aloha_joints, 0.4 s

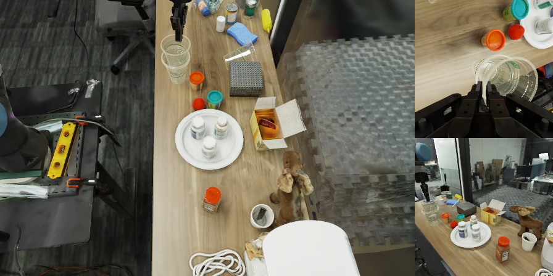R joints -155 -65 83 -95 -107 42, 513 305 161, -9 -36 -93, -25 -89 37, 7. Camera 535 -404 827, 6 44 -89, 100 -7 3
[-2.710, -1.127, 1.452, -1.652, -1.864, 0.736, 0.08]

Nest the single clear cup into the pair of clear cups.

[-2.711, -1.113, 1.479, -1.684, -1.864, 0.734, 0.09]
